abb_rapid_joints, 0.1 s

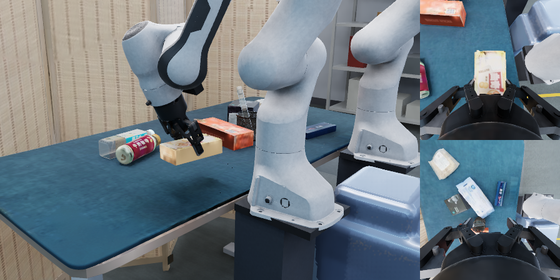R joints 0 -40 1 -154 -1 112 45, 322 -250 300, -3 -2 -100, -100 -2 3, 85. L joints 4 -23 30 -173 -12 135 91, 234 309 109, -6 -43 -90, -99 11 1, 65. Camera -563 1081 481, 65 -69 -30, -73 -69 0
T_ROB_R: MoveAbsJ [-0.2,-40.4,1.1,-154.5,-0.6,112.4,44.5], vmax, fine, tool0;
T_ROB_R: g_MoveTo 85.0;
T_ROB_L: MoveAbsJ [4.0,-23.4,29.8,-172.9,-12.0,135.3,91.2], vmax, fine, tool0;
T_ROB_L: g_MoveTo 64.5;

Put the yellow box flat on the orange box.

T_ROB_L: MoveAbsJ [-0.8,-28.3,24.6,-172.9,-17.9,134.6,82.0], vmax, fine, tool0;
T_ROB_L: g_MoveTo 24.4;
